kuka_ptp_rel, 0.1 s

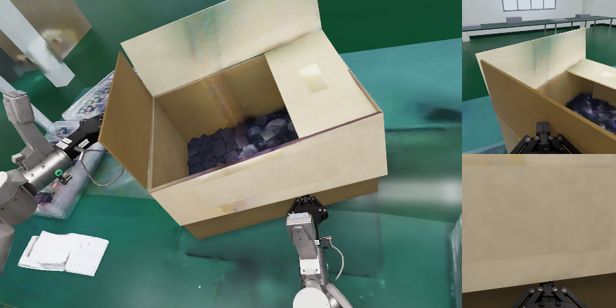R joints 11 26 -53 -86 22 -16 -38, 520 -83 118, 98 18 0, 18 -98 0, 0. L joints -4 55 -10 -120 -63 37 1, 534 294 407, 93 -34 -15, -35 -94 0, 0. Camera 147 -209 759, 56 40 -73, 24 -92 -32

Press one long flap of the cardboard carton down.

R: PTP_REL {A1 0.00, A2 0.08, A3 0.02, A4 -0.24, A5 0.04, A6 0.21, A7 -0.06}
L: PTP_REL {A1 -4.50, A2 -1.03, A3 4.14, A4 0.45, A5 -0.40, A6 2.33, A7 2.33}
L: GRIP(0.3)
